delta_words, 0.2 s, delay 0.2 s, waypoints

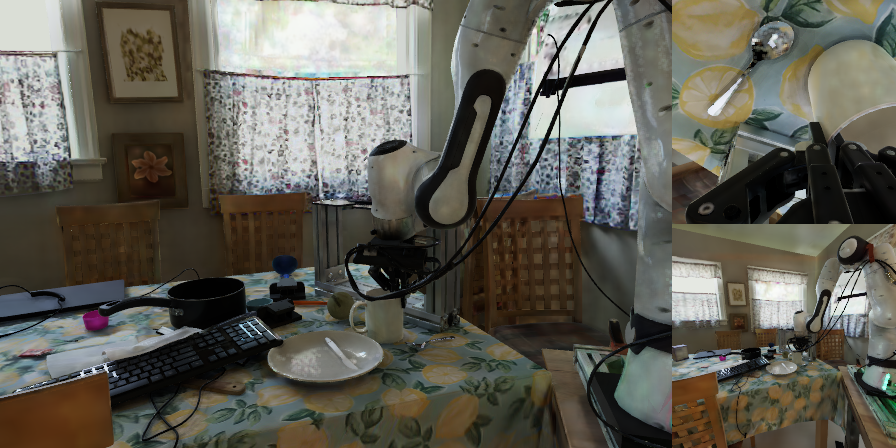R 131 330 945, 11 95 28, -93 0 37, 7. Camera 416, -1 17 99, 100 3 0

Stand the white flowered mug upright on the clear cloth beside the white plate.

R down 6 away 9 tipright 1 close 6
